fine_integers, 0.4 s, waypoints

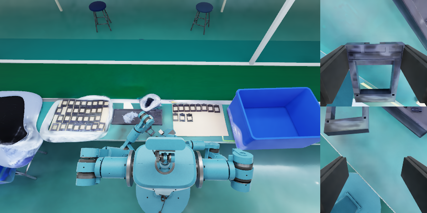R 347 32 64, 40 41 -82, 71 -71 0, 57. L 401 137 61, 7 -7 -100, 72 -69 10, 51. Camera -166 12 1403, 51 2 -86, 2 -100 -1
34682,3203,6415,-25798,-10691,-8131,5685,40140,13723,6119,28038,12011,515,5119

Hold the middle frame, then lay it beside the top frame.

34686,3214,6430,-25799,-10691,-8131,5539,38731,7508,4707,28818,11887,66,4028
